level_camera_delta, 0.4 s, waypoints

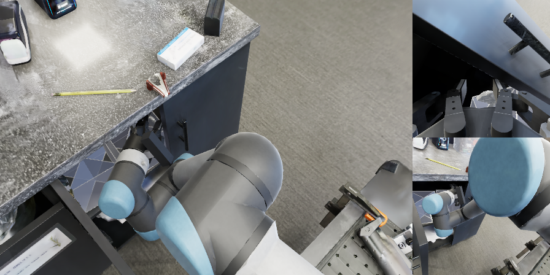R -142 874 569, 18 29 94, 51 79 -34, 40. Camera 714, 0 86 50, 100 0 0

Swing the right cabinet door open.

R560490440500500500501
